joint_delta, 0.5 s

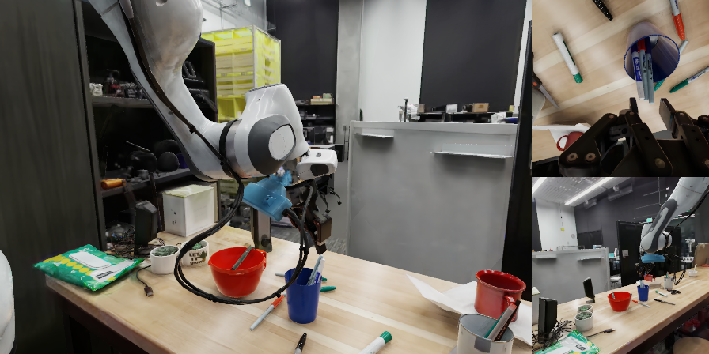R joints -9 -3 -4 -141 -13 160 27, 544 -131 168, 33 -16 -93, 48 88 2, 33. Camera -50 -390 437, 83 53 -19, 54 -84 0

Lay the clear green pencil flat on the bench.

R552515544612610339441501
